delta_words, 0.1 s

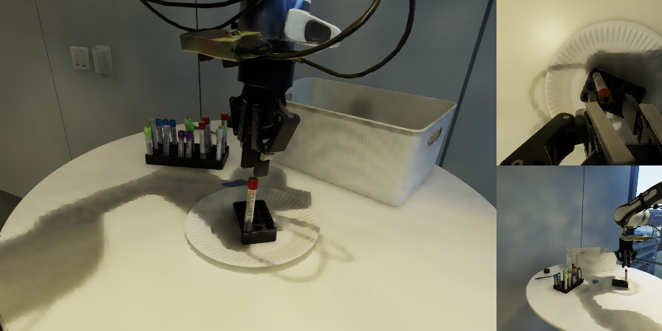R 15 213 445, -9 99 -11, -54 4 84, 30. Camera 346, 1 44 90, 100 -3 0

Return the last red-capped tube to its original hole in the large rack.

R left 1 down 15 near 2 tipaway 0 close 1
